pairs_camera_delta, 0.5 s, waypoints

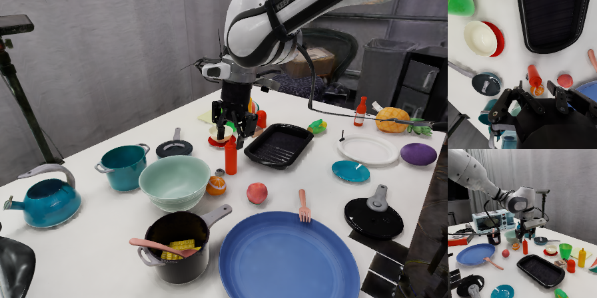R 18 -19 754, -10 90 43, 70 37 -61, 68. Camera 487, -3 -84 -53

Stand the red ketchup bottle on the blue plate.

position x=+2 y=+22 z=+12 rotation rx=+0.1 ry=-0.1 rz=-0.1 grip=+1
